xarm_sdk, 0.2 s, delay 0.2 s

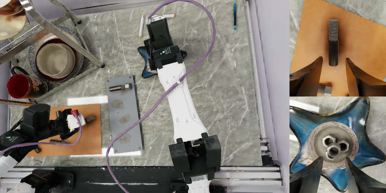R 529 -162 66, 48 15 -87, 33 -95 1, 44. L 250 188 46, 20 -45 -87, -90 -43 1, 45. Camera 304 -194 707, 10 15 -98, 3 -99 -14
right.set_servo_cartesian([529.3, -161.8, 66.3, 179.1, -30.0, 19.5])
right.set_gripper_position(423)
left.set_servo_cartesian([250.0, 187.8, 46.0, 179.5, -29.4, -64.5])
left.set_gripper_position(430)

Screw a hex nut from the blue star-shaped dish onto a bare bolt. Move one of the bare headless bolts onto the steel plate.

right.set_servo_cartesian([533.6, -159.6, 55.9, 179.9, -31.0, 19.6])
right.set_gripper_position(427)
left.set_servo_cartesian([251.3, 186.8, 28.5, 179.6, -29.9, -64.6])
left.set_gripper_position(434)
